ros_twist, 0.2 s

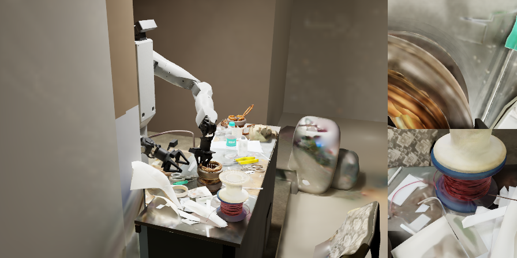R 444 -253 184, 93 -2 -37, -2 -100 -2, 89. L 475 -73 108, -9 -23 -97, -93 38 0, 29. Camera 1002 -1657 928, -32 88 -34, 94 34 0

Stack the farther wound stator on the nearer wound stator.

right_twist: {linear: {x: 0.000, y: 0.000, z: 0.000}, angular: {x: 0.00, y: 0.00, z: 0.00}}
right_gripper: {position: 0.089}
left_twist: {linear: {x: 0.003, y: -0.001, z: -0.017}, angular: {x: 0.00, y: 0.00, z: 0.00}}
left_gripper: {position: 0.000}
